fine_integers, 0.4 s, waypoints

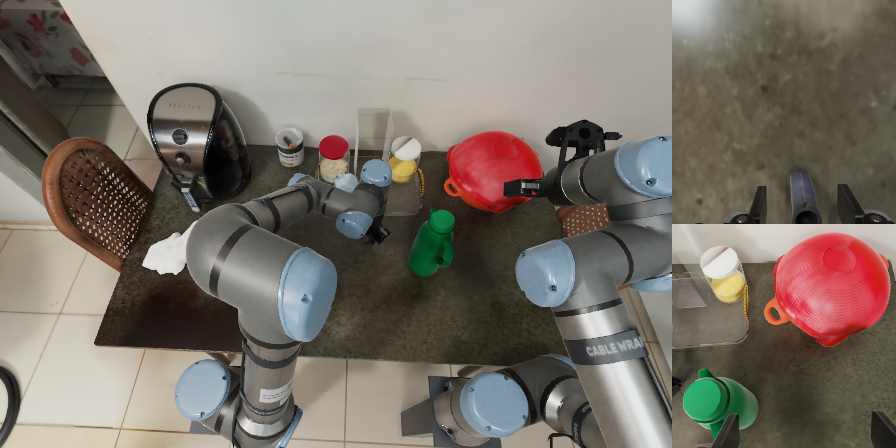R 375 -360 427, 50 1 -87, 1 -100 0, 88. L 476 -53 42, 0 0 -100, 68 73 0, 52. Camera -88 18 1035, 52 3 -85, 5 -100 0
37457,-35962,42702,-30321,-77,-8071,8759,47615,-5328,4241,-11511,-29227,-2,5162

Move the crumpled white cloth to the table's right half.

37459,-35964,42706,-30321,-77,-8072,8760,47636,-5171,8542,-11500,-29204,-17,8760
